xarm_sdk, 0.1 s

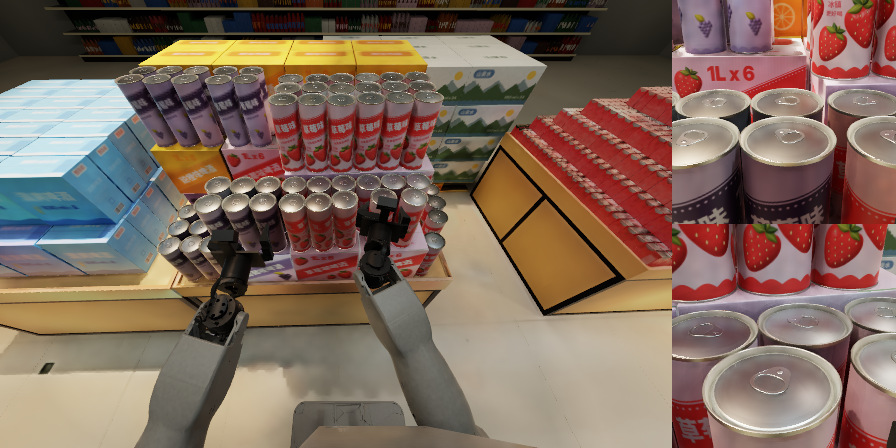R 595 -76 238, 97 -25 -7, -25 -97 -1, 88. L 509 280 250, 100 1 0, 1 -100 -1, 89. Base. Camera 160 60 697, 63 0 -77, 0 -100 0
right.set_servo_cartesian([595.5, -75.6, 238.3, -174.7, -86.0, -19.7])
right.set_gripper_position(833)
left.set_servo_cartesian([508.8, 279.8, 250.1, -55.6, -89.6, -123.6])
left.set_gripper_position(839)
base.move(0.0, 0.0, 0.0)

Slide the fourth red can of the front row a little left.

right.set_servo_cartesian([615.3, -79.9, 214.3, -171.9, -87.6, -23.2])
right.set_gripper_position(850)
left.set_servo_cartesian([508.9, 279.9, 249.9, -60.1, -89.6, -119.1])
left.set_gripper_position(849)
